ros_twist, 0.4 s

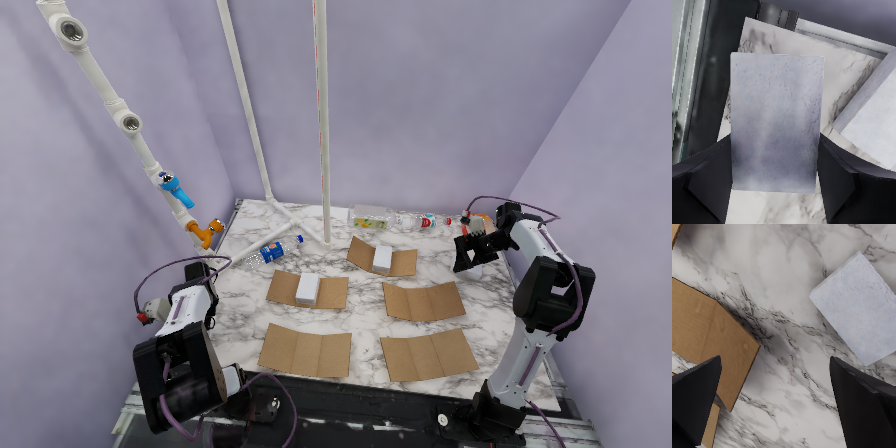R 423 -341 110, 28 40 -87, 49 -84 -23, 89. L 145 469 66, -16 59 -79, 97 25 -1, 61. Camera -130 58 851, 68 4 -73, 7 -100 2

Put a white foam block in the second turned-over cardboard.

right_twist: {linear: {x: 0.065, y: -0.056, z: -0.025}, angular: {x: -0.26, y: -0.07, z: 0.66}}
right_gripper: {position: 0.089}
left_twist: {linear: {x: 0.000, y: 0.000, z: 0.000}, angular: {x: 0.00, y: 0.00, z: 0.00}}
left_gripper: {position: 0.053}
